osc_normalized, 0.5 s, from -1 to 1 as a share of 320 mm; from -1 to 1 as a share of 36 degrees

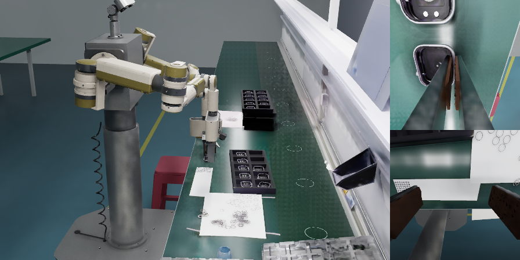R 413 -160 150, 0 0 -100, 0 -100 0, 84. L 361 184 16, 0 0 -100, -100 0 0, 3. Camera 516 -1839 869, -10 93 -34, 99 10 0

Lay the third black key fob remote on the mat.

[0.000, 0.000, 0.000, 0.000, 0.000, 0.000, -1.00, 0.002, -0.004, 0.001, 0.006, -0.003, 0.017, 0.58]
